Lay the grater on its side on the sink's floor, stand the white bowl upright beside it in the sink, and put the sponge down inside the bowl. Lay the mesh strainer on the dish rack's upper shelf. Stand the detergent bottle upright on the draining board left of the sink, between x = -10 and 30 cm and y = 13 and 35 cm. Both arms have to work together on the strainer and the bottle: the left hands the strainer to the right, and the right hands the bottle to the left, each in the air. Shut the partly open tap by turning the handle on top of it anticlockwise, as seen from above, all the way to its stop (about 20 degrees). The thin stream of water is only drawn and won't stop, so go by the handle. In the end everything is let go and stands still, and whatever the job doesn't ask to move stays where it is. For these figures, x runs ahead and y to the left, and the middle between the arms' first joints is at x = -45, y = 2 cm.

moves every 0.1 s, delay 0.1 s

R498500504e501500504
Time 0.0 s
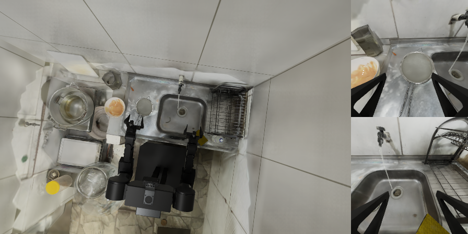C586 R534855256514538592599499485099e527866140 L422855275516538591598502482099e392865162

R491500514500498503500e502500514
R481497529500495506500e506500530
R470492546500493508500e510498549
R464489556499492507500e514493562
R458488562497490506500e516487570
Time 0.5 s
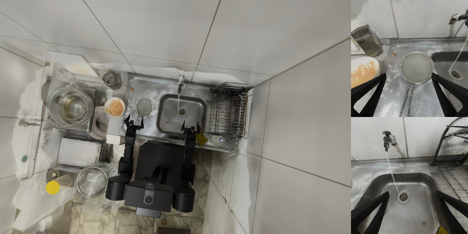C586 R525852271504538592599510492099e530864156 L422855275516538591598502482099e392865162

R456487564495489505500e517479576
R457484565494490503500e517470580
R461482562492491499500e517461580
R468481558490493496500e516453577
R479479553490496494500e515446571
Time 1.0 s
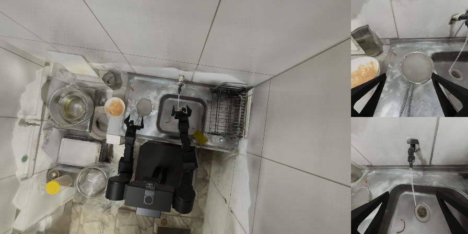C586 R506845298488547588599516505099e537852188 L422855275516538591598502482099e392865162

R491478549491499493500e513442563
R502478543491502491500e512440554
R512478537492505491500e510441545
R517476531493506491500e508446536
R521479524494507492500e506454526
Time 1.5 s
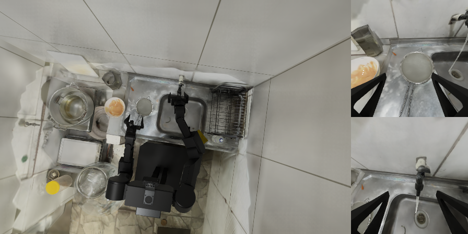C586 R503831320496561579600505501099e543825216 L422855275516538591598502482099e392865162

R518483517496506495500e504465518
R513491510498504496500e503478510
R508498504499502498500e502491504
R503502501
R502501500
